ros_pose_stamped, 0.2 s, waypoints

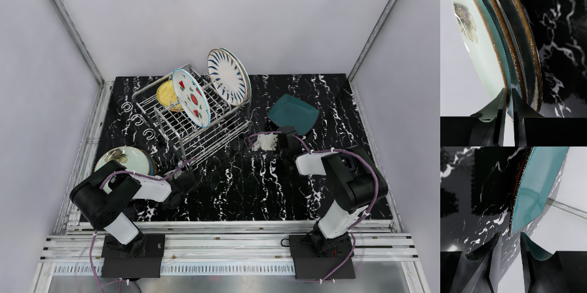R 392 -261 63, 80 -10 -59, 58 -9 81, 19. L 206 316 40, 59 64 -49, -33 -36 -87, 6. Camera -169 11 963, 50 1 -86, 0 -100 -1
right_pose: {position: {x: 0.3919, y: -0.2614, z: 0.0629}, orientation: {x: 0.673, y: 0.583, z: 0.304, w: 0.338}}
right_gripper: {position: 0.0192}
left_pose: {position: {x: 0.2060, y: 0.3158, z: 0.0404}, orientation: {x: -0.804, y: 0.314, z: -0.184, w: 0.470}}
left_gripper: {position: 0.0058}

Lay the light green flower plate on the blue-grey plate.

right_pose: {position: {x: 0.4050, y: -0.2628, z: 0.0698}, orientation: {x: 0.669, y: 0.579, z: 0.310, w: 0.349}}
right_gripper: {position: 0.0205}
left_pose: {position: {x: 0.2032, y: 0.3131, z: 0.0356}, orientation: {x: -0.819, y: 0.294, z: -0.187, w: 0.457}}
left_gripper: {position: 0.0000}
